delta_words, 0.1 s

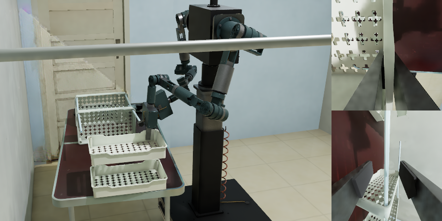R -119 750 1997, -83 33 -44, -33 -94 -9, 42. L -87 764 1720, -9 99 -5, -24 3 97, 3. Base. Camera 945, 0 34 94, 100 0 0

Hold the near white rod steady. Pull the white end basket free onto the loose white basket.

R left 1 up 1 close 1 L left 1 down 19 near 1 tipnear 1 cw 1 close 3
